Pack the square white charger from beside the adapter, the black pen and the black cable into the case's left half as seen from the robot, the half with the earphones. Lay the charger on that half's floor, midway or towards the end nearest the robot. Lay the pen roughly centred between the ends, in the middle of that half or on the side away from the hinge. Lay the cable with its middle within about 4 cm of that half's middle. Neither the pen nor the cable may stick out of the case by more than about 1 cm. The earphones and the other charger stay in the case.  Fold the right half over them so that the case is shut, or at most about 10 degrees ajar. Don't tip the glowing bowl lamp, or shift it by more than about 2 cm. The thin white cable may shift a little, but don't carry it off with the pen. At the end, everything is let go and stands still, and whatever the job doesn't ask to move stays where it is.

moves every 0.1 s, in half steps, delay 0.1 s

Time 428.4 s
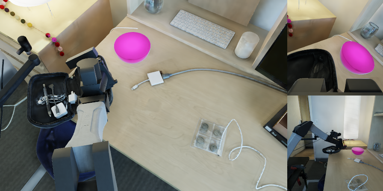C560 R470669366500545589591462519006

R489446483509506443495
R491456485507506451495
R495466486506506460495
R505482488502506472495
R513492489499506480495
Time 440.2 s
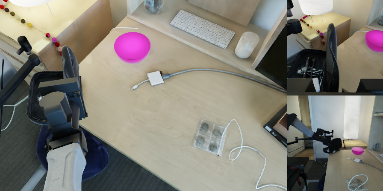C560 R446661335483543588598502518024

R486502495507500457490
R490508499506500462490
R492512500506500466490
R492512498506500464490
R490510499506502466490
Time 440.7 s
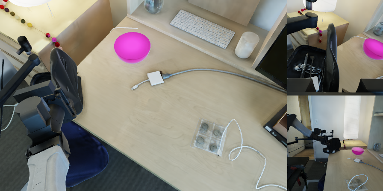C560 R441660333492542590596477519024

R490510499506502468490
R490510501506502468490
R496510500504502474490
R500508502503502482490
R504508502501502486490
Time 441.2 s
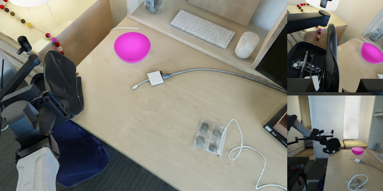C560 R438660332497540592592464519024

R506508504501502488490
R504508504501502490490
R504508502501502490490
R504508502502502492490
R504508500
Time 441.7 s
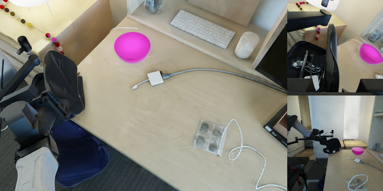C560 R438660332498539592590461518024

R504506500
R502506500
R502506500
R502504498
R500506498
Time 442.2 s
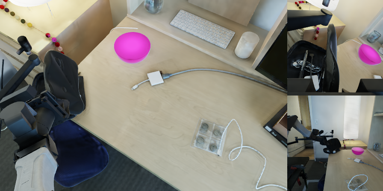C560 R438661333500539592589459518024

R500506498
R500504498
R500506498
R500506498
R500504498
R500504498
R500504498
R500504498
R500504498
R500504498
R498504498
R500504498
R500504498498500500528
R500504498498500500528
R500504498498500500525
hold
R498496500
R498494500
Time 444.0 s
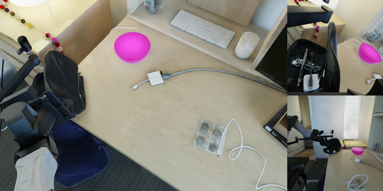C560 R438662332500540592589458518050

R498494500
R496494500
R496494500
R498494502
R498494502
R498494502
R496494500
R496494500
R498494502
R498494502
R498494502
R498494500
R498494502
R498494502
R498494500
R498494502
R500494502
R500494502
R498494500
R498494500
R500494502
R500494502
R500496500
R500498500
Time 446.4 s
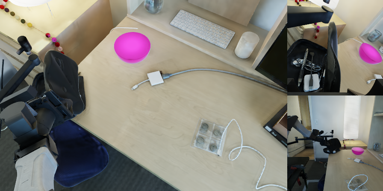C560 R438662333500540592589458518050

hold
R501490480498496506500
R501482458495494510500
R506476438489490519500
R511482425484488525500
R530492440480484529500
